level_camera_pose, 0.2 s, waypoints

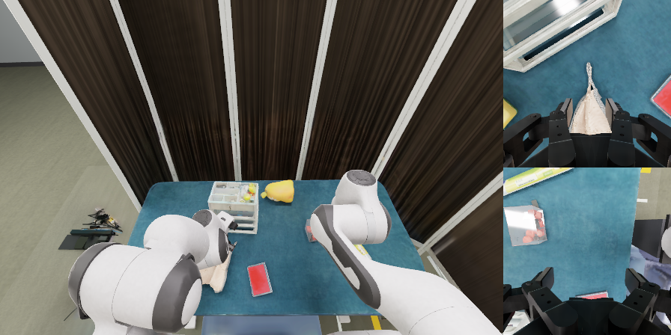R 266 772 391, 0 100 0, 2 0 -100, 85. L -132 980 479, 13 97 20, 81 1 -58, 40. Camera 1079, -1 72 70, 100 2 0
R567693348500600500502500400085 L467745370513597520581501442040

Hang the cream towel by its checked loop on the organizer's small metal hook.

L470750372513597520585500447040
